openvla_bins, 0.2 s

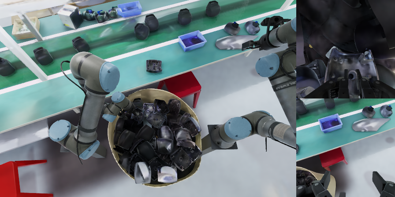R 539 -261 874, -1 -4 100, 100 -1 0, 88. L -87 128 1304, 33 46 82, -74 -42 53, 19. Camera 1098, 0 -43 -90

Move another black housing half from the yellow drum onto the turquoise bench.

128 128 128 128 128 128 255 129 127 128 128 129 128 0
